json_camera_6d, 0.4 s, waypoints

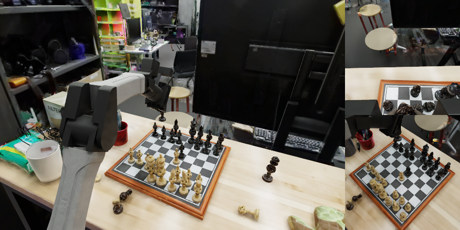R -45 -19 840, 32 17 93, 91 22 -35, 22. Camera 566, 3 -87 -49
{"arm": {"position": [-0.045, -0.019, 0.840], "rotation": [0.267, -0.959, 0.089, 0.910, 0.221, -0.350], "gripper": 0.022}}

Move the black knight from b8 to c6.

{"arm": {"position": [-0.030, 0.029, 0.824], "rotation": [0.250, -0.968, 0.016, 0.910, 0.229, -0.345], "gripper": 0.016}}
